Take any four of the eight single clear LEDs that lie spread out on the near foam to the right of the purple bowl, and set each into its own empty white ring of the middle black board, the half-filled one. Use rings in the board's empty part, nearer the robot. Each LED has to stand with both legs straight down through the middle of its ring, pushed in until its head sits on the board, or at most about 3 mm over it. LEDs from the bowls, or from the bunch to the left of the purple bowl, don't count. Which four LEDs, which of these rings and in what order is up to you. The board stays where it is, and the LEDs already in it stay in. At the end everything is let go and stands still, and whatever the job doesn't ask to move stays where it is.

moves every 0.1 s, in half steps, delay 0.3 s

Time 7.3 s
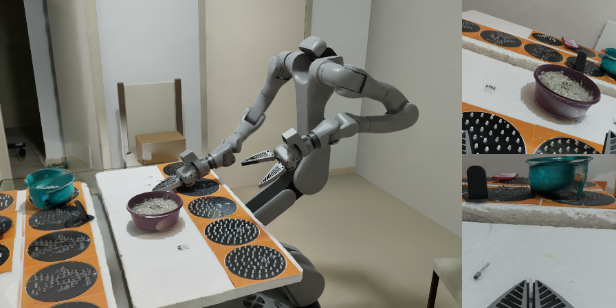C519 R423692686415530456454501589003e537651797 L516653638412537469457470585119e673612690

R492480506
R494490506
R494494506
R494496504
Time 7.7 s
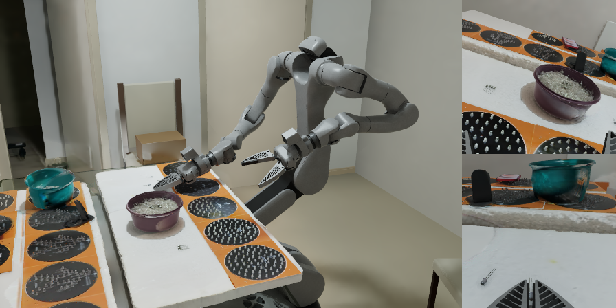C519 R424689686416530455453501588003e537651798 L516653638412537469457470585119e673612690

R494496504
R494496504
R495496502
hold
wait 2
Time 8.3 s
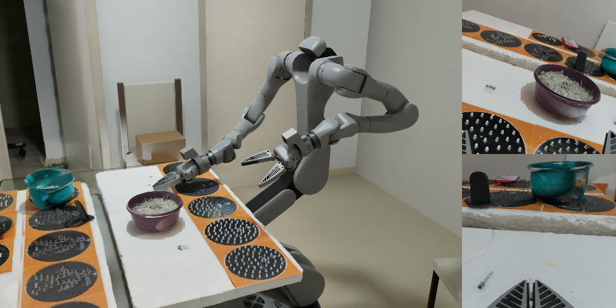C519 R423688686416530456454501589003e536650798 L516653638412537469457470585119e673612690

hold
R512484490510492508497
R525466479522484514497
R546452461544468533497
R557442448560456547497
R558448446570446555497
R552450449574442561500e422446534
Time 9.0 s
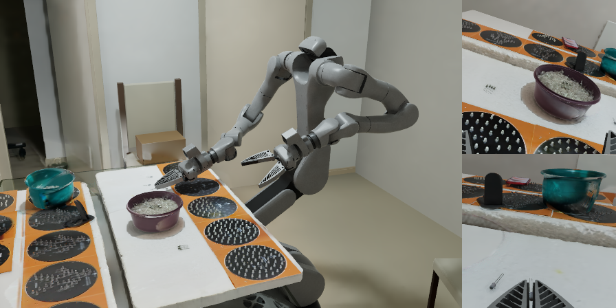C519 R427684683417529452447487584003e533649800 L516653638412537469457470585119e673612690

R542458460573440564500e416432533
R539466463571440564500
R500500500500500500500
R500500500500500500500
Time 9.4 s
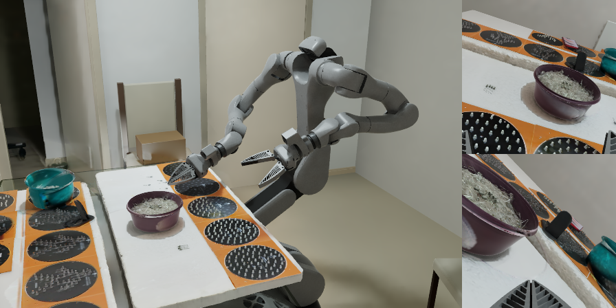C519 R441676671429527434438432539000e521641807 L516653638412537469457470585119e673612690

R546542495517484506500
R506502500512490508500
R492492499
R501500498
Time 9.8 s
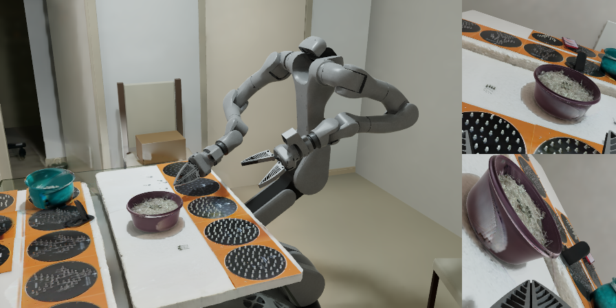C519 R447677668436529429444419517000e515635809 L516653638412537469457470585119e673612690

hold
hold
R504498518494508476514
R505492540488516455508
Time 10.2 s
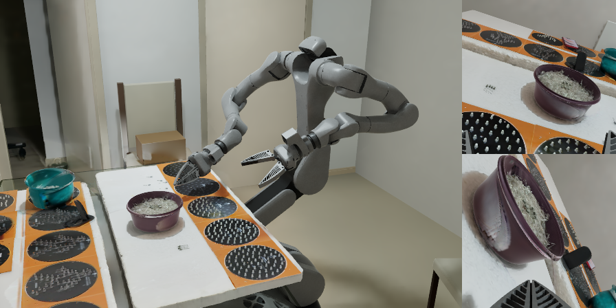C519 R446676668437529428446417514000e513633810 L516653638412537469457470585119e673612690

R509500565482528432510
R513512577480536420500
R516516555489524447500
R520528558490528445505
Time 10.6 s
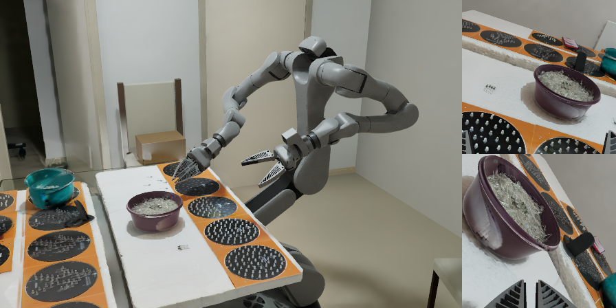C519 R445673673438538431431432525009e514633812 L516653638412537469457470585119e673612690

R512526574484546426505
R513534571487548429500e530544447
R521544559492540440500e523538447
R517530529496520469500
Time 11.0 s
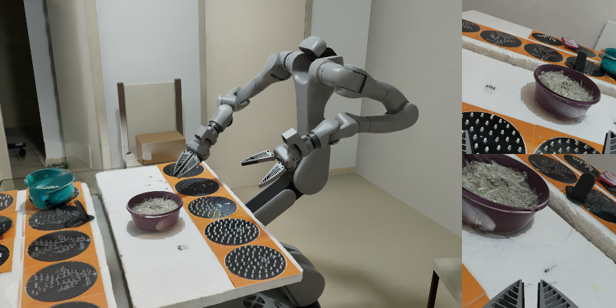C519 R446673685444557439417471549013e517636811 L516653638412537469457470585119e673612690

R510516508499506491500
R506508500
R504504501
hold
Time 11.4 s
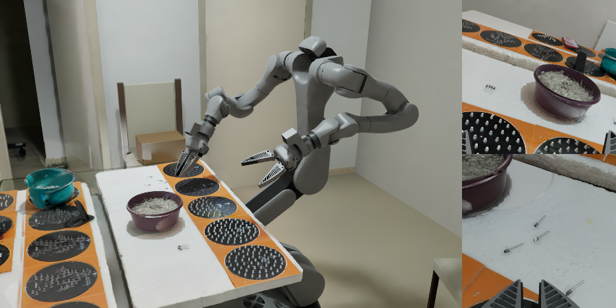C519 R448678695452570447426499567015e520641804 L516653638412537469457470585119e673612690

hold
hold
hold
hold
R486500485494518506500
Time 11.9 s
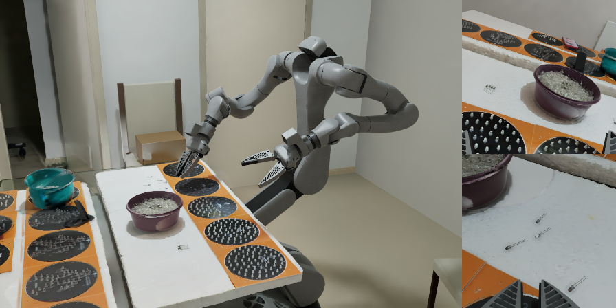C519 R449679695452570447426500567015e522642803 L516653638412537469457470585119e673612690

R470502470486536514500
R468516446479552522500
R459524436477566528500
R462536429478570532500e635544338
R458540428481570536500e635506291
R472548430487562531500e613466279
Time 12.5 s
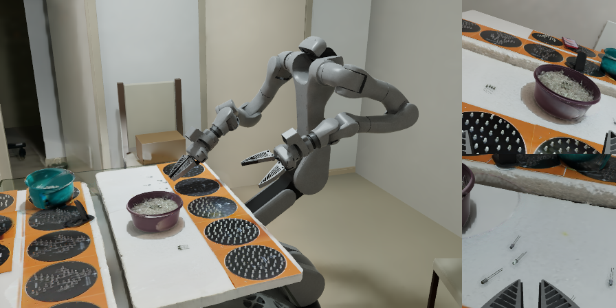C519 R440680689428557460449497586015e533649793 L516653638412537469457470585119e673612690

R487546425490552528500e568420269
R500526441494530517500e533430344
R509506452497514509500e513452409
R511494468
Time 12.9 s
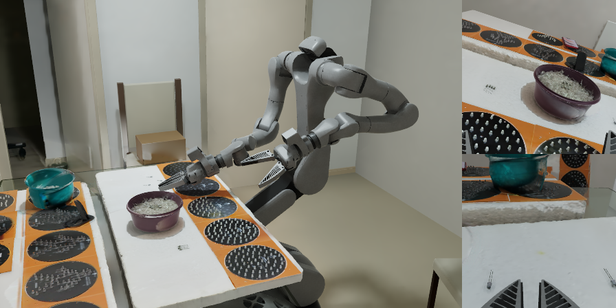C519 R429688682407536491490499599015e553651763 L516653638412537469457470585119e673612690

R498490493
R496492499
R496492499
R496492499
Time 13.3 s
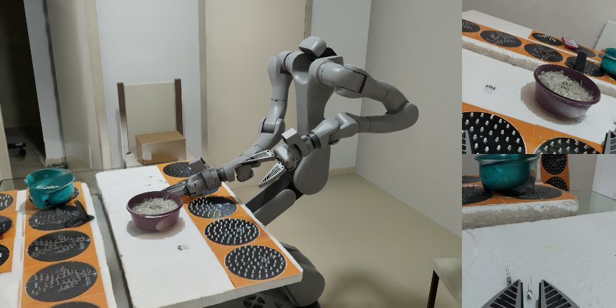C519 R430691675405532500500501600015e557643746 L516653638412537469457470585119e673612690

R496494499
hold
hold
hold
hold
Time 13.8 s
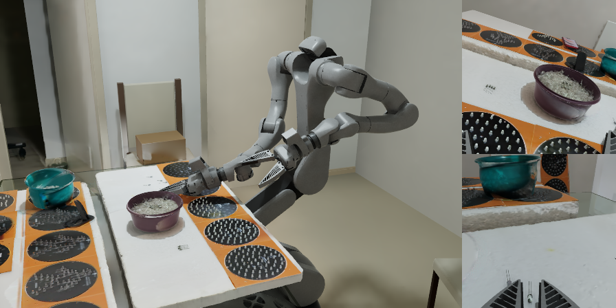C519 R430690675405531500500501600015e556643746 L516653638412537469457470585119e673612690

R494504498
R491508497
R491508495
R496508494
R498508495e505490485
R499508496e507490486
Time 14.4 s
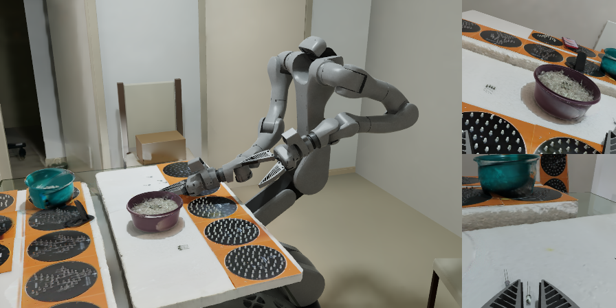C519 R429691675405531500500500600015e556643745 L516653638412537469457470585119e673612690

R509514493
R506510496
R503506497
R503504497
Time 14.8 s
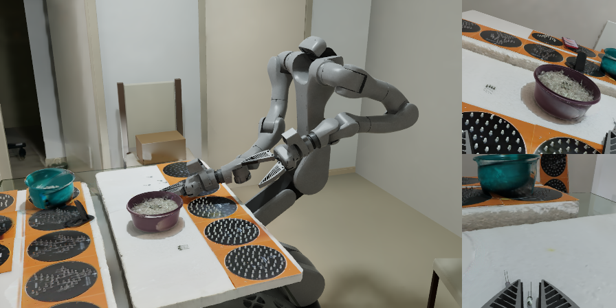C519 R428692675405531500500500600015e556641743 L516653638412537469457470585119e673612690

R503504497
R501504496
R501504496
R503502497
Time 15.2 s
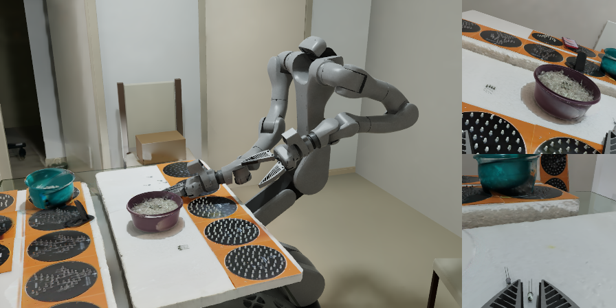C519 R428692675405531500500500600015e556641743 L516653638412537469457470585119e673612690

R503502497
R503504499
hold
hold
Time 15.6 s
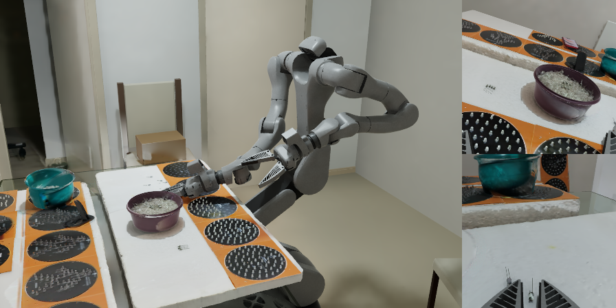C519 R428692675405531500500501600015e556641743 L516653638412537469457470585119e673612690

R500504500
R500506500
R500506500500500500486
R500504500500500500486
R502502501
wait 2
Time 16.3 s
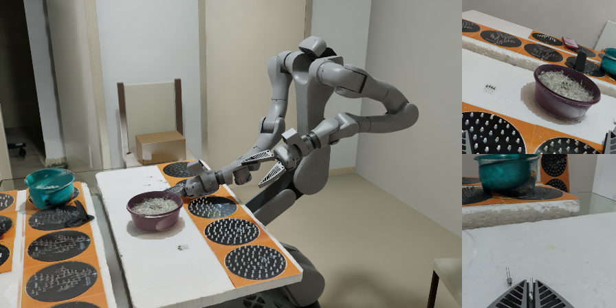C519 R428692675405530500500501600004e556641743 L516653638412537469457470585119e673612690

R500492500
R500484500
R499476502
R501474504
R501484504
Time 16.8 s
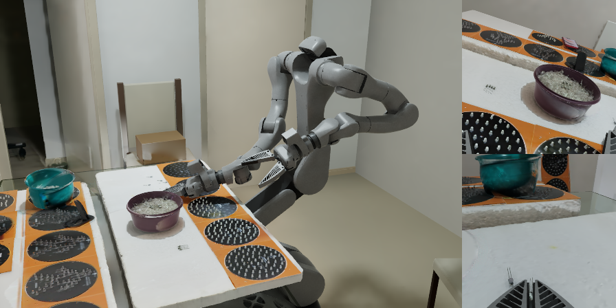C519 R428691674405531499500501600003e556641743 L516653638412537469457470585119e673612690

R501494504
R499498504
R499498502
R499498502
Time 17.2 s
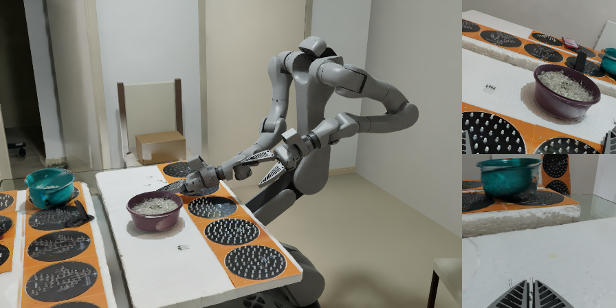C519 R428688674405531499500501600003e557642744 L516653638412537469457470585119e673612690

R499494502
R497494501
R497496501
hold
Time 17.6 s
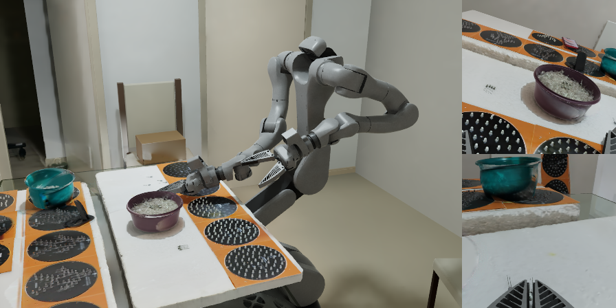C519 R428689675405531499500501600003e557642744 L516653638412537469457470585119e673612690

hold
R503492499504496499498
R506486496507490498498
R513488492515478495498
R519488490520468492498
R527488490530456494498
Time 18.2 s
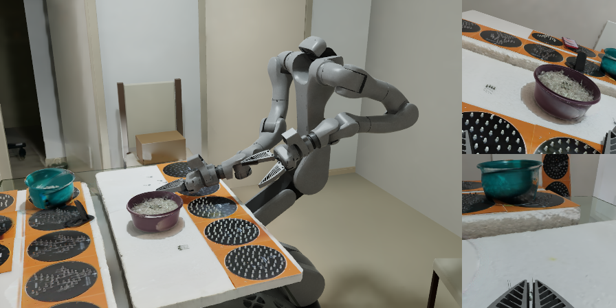C519 R428686674405531498498500600003e557643746 L516653638412537469457470585119e673612690

R532486488536446494498e491536579
R536486489547436498498e450530592
R536480489555428501498
R529474491564422510498
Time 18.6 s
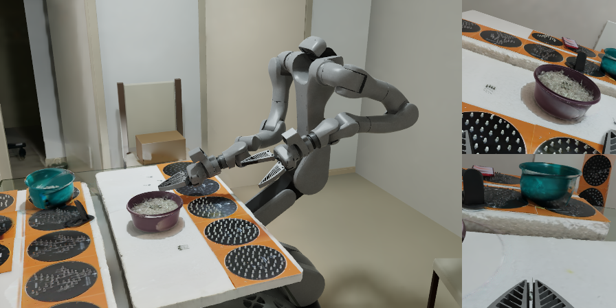C519 R432681671409536479472484595003e556649758 L516653638412537469457470585119e673612690

R518466496568420518498
R505468504564428523498
R488460510556436528497
R487460506549442528497
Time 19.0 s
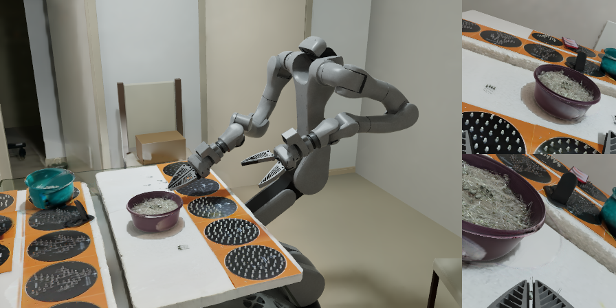C519 R443679665428549451430452554003e536650777 L516653638412537469457470585119e673612690

R482454502547444530497e360340535
R483450494544442533497e380328521
R483444489543438535497
R488444485548428538497
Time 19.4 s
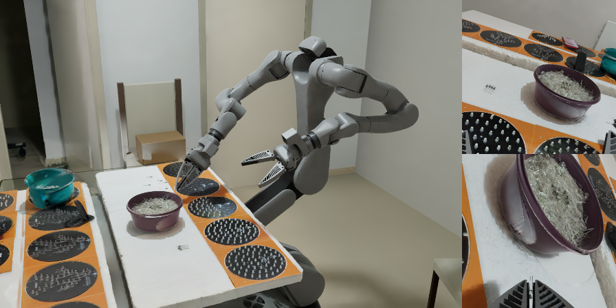C519 R449679665446562443427432493003e503628791 L516653638412537469457470585119e673612690

R499448485551420542497
R506452483549416541497
R512462483548416538497
R519472488545418535497
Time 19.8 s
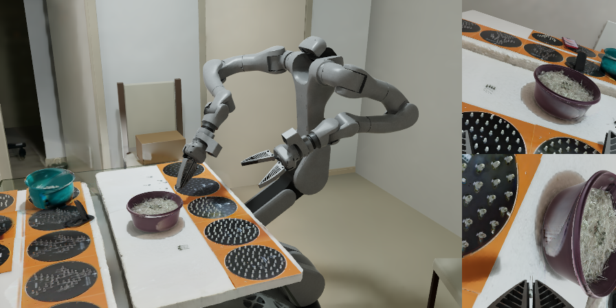C519 R450676665460572444460431440003e485596792 L516653638412537469457470585119e673612690

R524480492542420532497
R530488498539418529497
R534494500537416526497
R547498500535408525497
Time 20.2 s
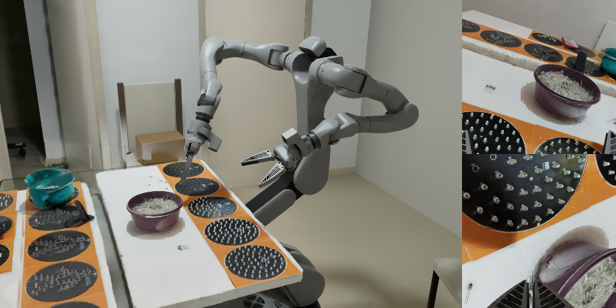C519 R454671663472581449521453414003e482573786 L516653638412537469457470585119e673612690

R557502501534402525497
R575510506531398522497e515480429
R587514506528396516497e517492430
R602524507524406511497
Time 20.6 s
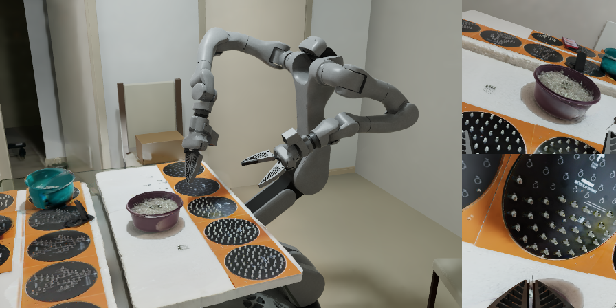C519 R462670662486589456576482438003e483561775 L516653638412537469457470585119e673612690

R605530508519416507497
R591524501512436502497
R572522500508452501497
R545520499504470501497
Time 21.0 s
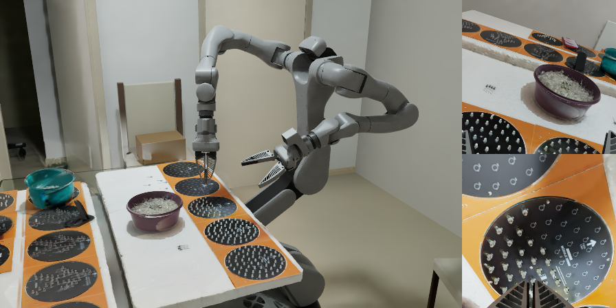C519 R480674663502595468600499501003e486558763 L516653638412537469457470585119e673612690

R528516499502484501497
R511508500500494500497
R507506498
R504504499
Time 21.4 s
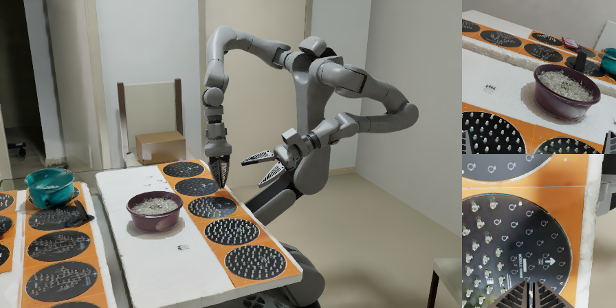C519 R492678663509596475595499531003e488558757 L516653638412537469457470585119e673612690

R502504501
hold
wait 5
R507500498
R514500497
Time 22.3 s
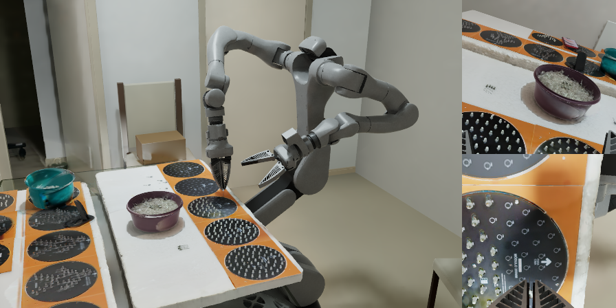C519 R493678663510596475595499532003e488558756 L516653638412537469457470585119e673612690

R519500494
R522500493
R517506495
R511512498
R507518498
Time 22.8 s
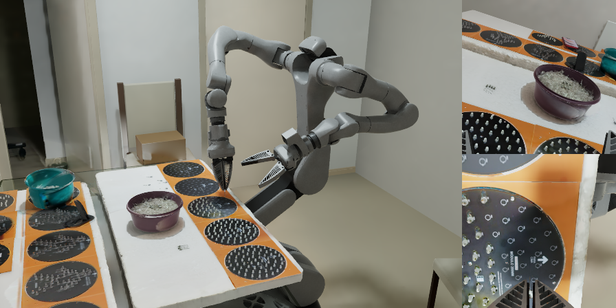C519 R495679662510596475595499533003e488558756 L516653638412537469457470585119e673612690

R504522499
R503520499
R501518498
R499510497
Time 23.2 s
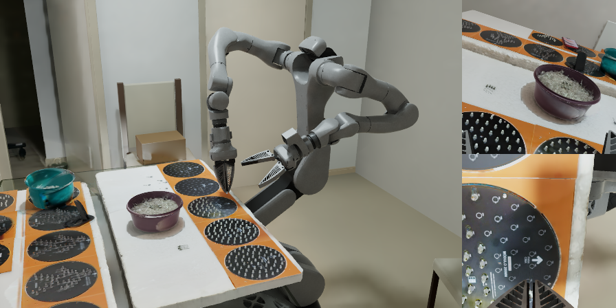C519 R497681662510596475595499533003e489560755 L516653638412537469457470585119e673612690

R499504497
hold
hold
hold
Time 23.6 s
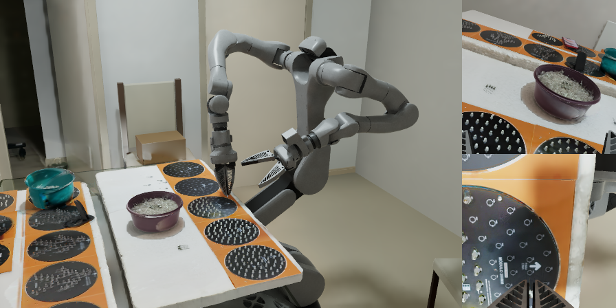C519 R497684662510596475595498532003e488562755 L516653638412537469457470585119e673612690

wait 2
R500502500
R500504500
R500506500
R499508502
R499508502
R500508500
R500506500
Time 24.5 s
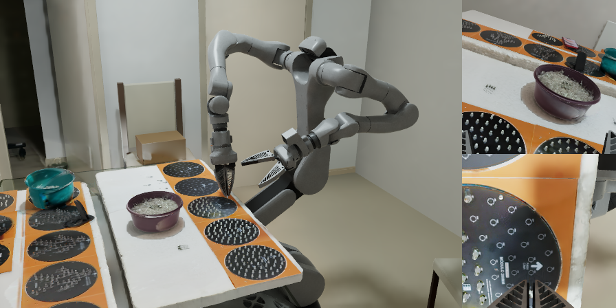C519 R497685662510596475595499532003e488562754 L516653638412537469457470585119e673612690

R499506502
R499504502
hold
hold
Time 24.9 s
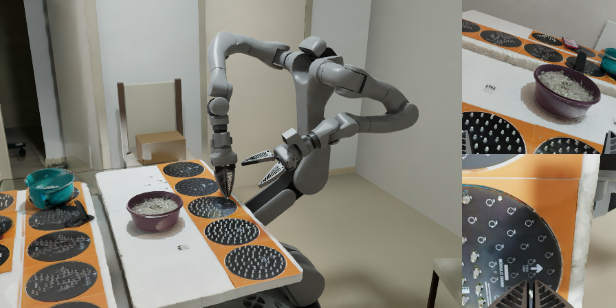C519 R497686662510596475595499532003e488563754 L516653638412537469457470585119e673612690

hold
R500504500
R500508500
R500512500504500501497
R500514500508500503497
R501516503513500505497
R501516503515500505497
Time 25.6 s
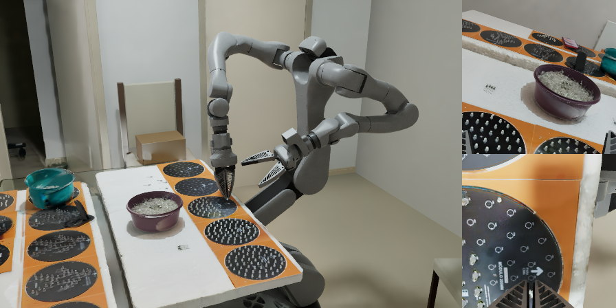C519 R497687662510596475595499532003e489564753 L516653638412537469457470585119e673612690

R502514501515500505497
R501512503516500504497
R501510503512500502497
R501508503506500502497e507524488
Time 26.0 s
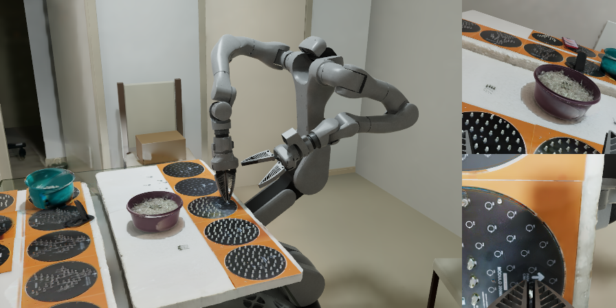C519 R497690661507598483594499533003e492566746 L516653638412537469457470585119e673612690

R501506504504500501514e498520499
R501504504502502501513
R501500503500500500511
R504498501
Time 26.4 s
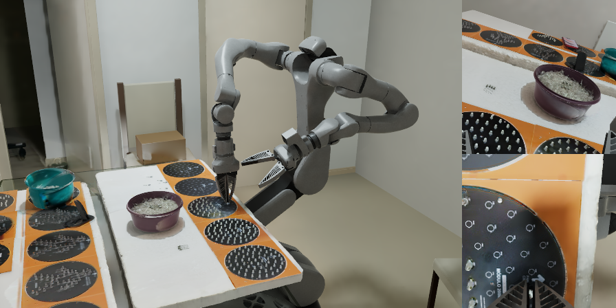C519 R497692661505599489594499533004e496569741 L516653638412537469457470585119e673612690

hold
hold
hold
hold
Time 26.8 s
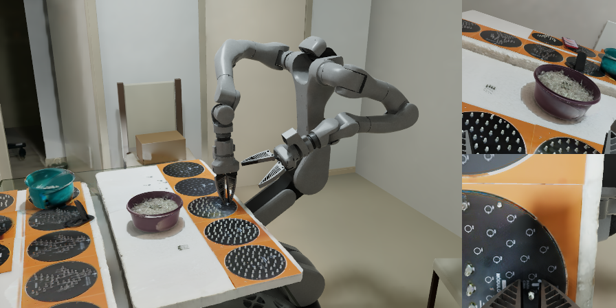C519 R497692662505599489595499533015e495570741 L516653638412537469457470585119e673612690

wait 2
R501488498
R501476498
R490474505495514496500
R480476510488526493500
R451476518476548489500
R440474519467564484500e435528645
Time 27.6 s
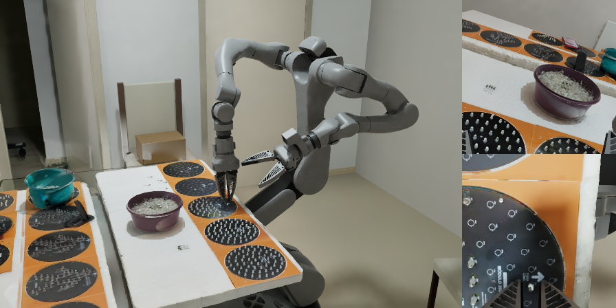C519 R497689661506599488595498532015e494568744 L516653638412537469457470585119e673612690

R425476531461580479500e443550683
R423482536456590476500
R417482540453598470500
R417482540451602465500
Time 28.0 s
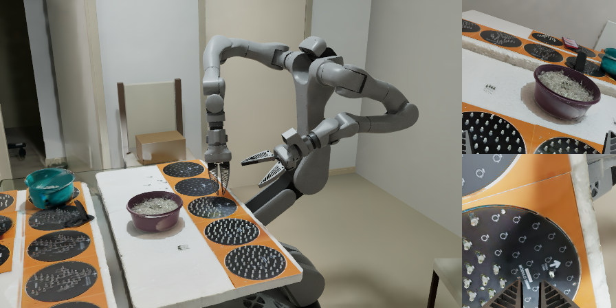C519 R489683663506594468600493497015e485571764 L516653638412537469457470585119e673612690

R419488547452602462500
R424494551454600458500
R427500555452598451500e579602611
R433506557451594448500e580598586
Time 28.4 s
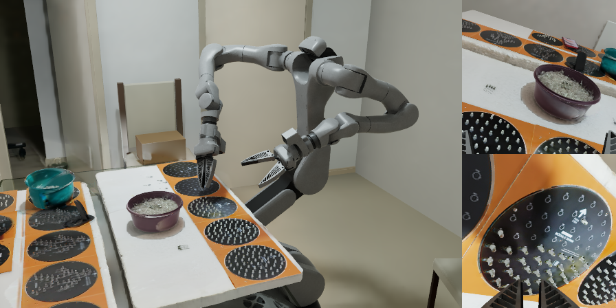C519 R473677668491578438574463444015e485585801 L516653638412537469457470585119e673612690

R444526567451590442500
R448524567449588441500
R446522568448584443500
R452528568446580442500
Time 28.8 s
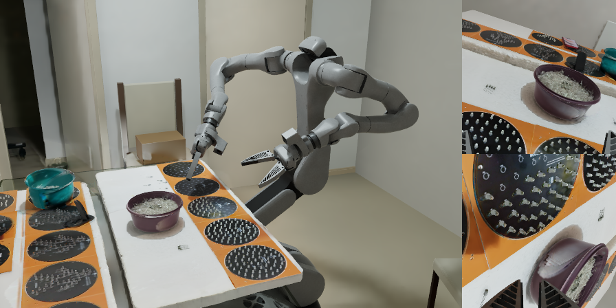C519 R457673677467559426510424436015e498602822 L516653638412537469457470585119e673612690

R455532573444578444500e561572513
R458538574441576445500e564574510
R466558583437574445500
R461554584433576448500
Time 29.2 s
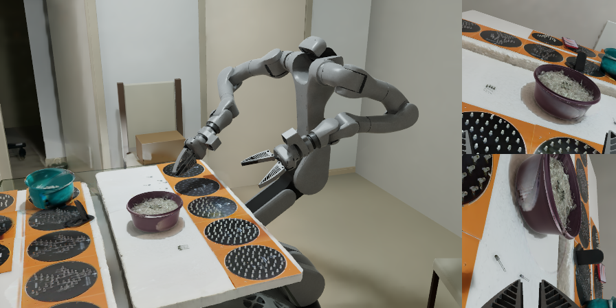C519 R443671688444545430451414484015e509614827 L516653638412537469457470585119e673612690

R454556592429576455500
R448554596428578464500
R450560599434574472500e591586465
R451558589439568480500e594590445
